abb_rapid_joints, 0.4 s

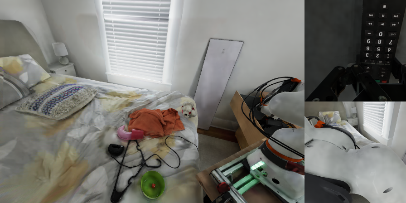R joints -69 81 1 -66 7 152 -36, 267 -663 -126, 10 -6 -99, 64 77 2, 50. Camera -52 661 691, 75 -37 -56, -41 -91 5
MoveAbsJ [-69.5,81.2,1.1,-65.7,6.7,152.3,-36.0], vmax, fine, tool0;
g_MoveTo 50.2;

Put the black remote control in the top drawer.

MoveAbsJ [-69.7,85.2,1.4,-60.6,6.2,152.9,-37.3], vmax, fine, tool0;
g_MoveTo 67.6;
